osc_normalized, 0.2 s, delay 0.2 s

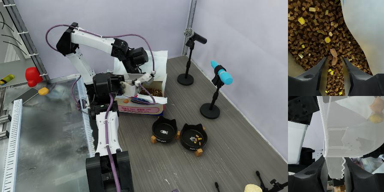R 86 113 312, 47 86 -19, 4 -23 -97, 26. L 222 161 136, 25 -41 -88, -84 -55 1, 22. Camera 8 -529 843, 24 65 -72, 94 -34 0

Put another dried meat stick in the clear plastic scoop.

[0.000, 0.000, 0.000, 0.000, 0.000, 0.000, 1.00, 0.005, -0.005, -0.029, -0.002, -0.004, 0.000, 0.48]
